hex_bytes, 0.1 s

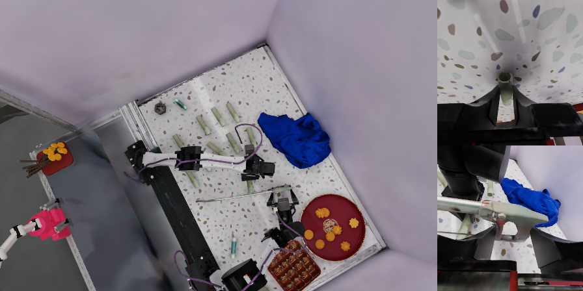R 274 1301 18, -9 14 99, 95 -29 13, 72. L 145 1415 75, 3 100 2, 99 -3 13, 25. Camera 1434, 0 99 16, 100 0 0

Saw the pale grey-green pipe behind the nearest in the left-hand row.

800800800800800800A89800800800800800800FFF
